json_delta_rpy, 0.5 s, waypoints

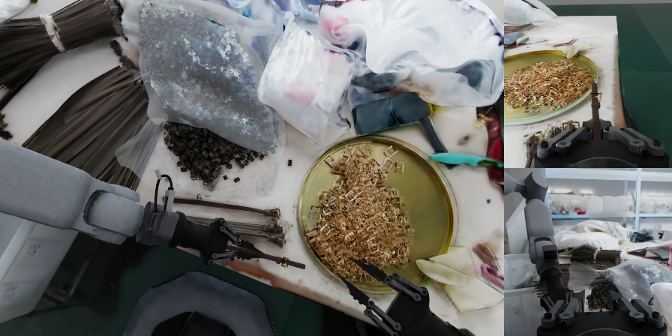R 329 -206 230, 29 94 -17, 96 -29 0, 32. L 305 -66 59, 11 -89 -45, -99 -12 0, 8. Camera 274 -62 876, 23 9 -97, 37 -93 0

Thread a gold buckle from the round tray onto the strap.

{"right": {"position": {"x": -0.1, "y": -0.2, "z": 0.2}, "rotation": {"roll": -0.1, "pitch": 0.1, "yaw": 0.0}, "grip": 0.37}, "left": {"position": {"x": -0.9, "y": -13.5, "z": -27.8}, "rotation": {"roll": 0.1, "pitch": 0.1, "yaw": 0.0}, "grip": 0.00}}
